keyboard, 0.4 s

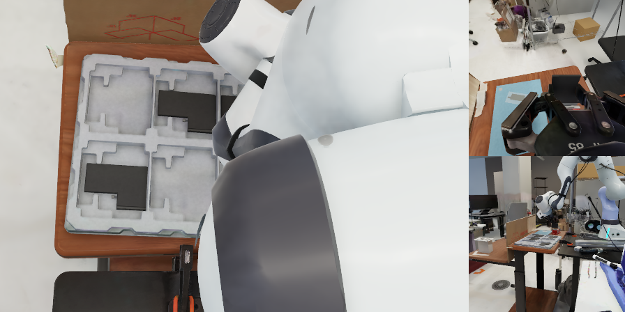R 338 730 352, 79 61 -10, -14 1 -99, 44. Camera 851, 15 91 40, 99 -16 0

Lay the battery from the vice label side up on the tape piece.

> d28 w29 i4 e2 j16 x40
